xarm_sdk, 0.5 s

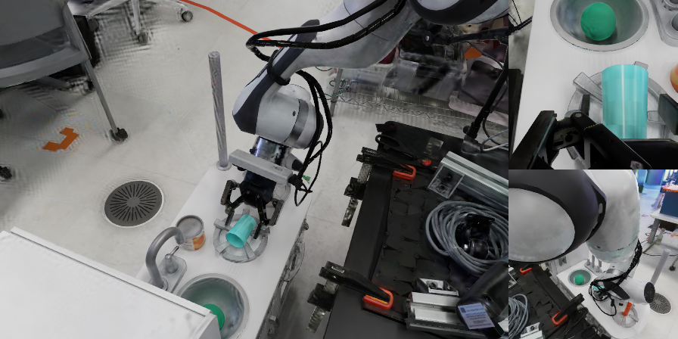R 572 -4 47, 6 72 -69, 100 -3 6, 70. Camera 345 430 813, 27 -60 -75, -91 -41 0
arm.set_servo_cartesian([572.2, -4.3, 46.6, 175.3, -46.0, 91.8])
arm.set_gripper_position(676)

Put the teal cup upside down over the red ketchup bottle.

arm.set_servo_cartesian([571.1, -5.3, 47.1, 175.6, -46.0, 91.4])
arm.set_gripper_position(291)
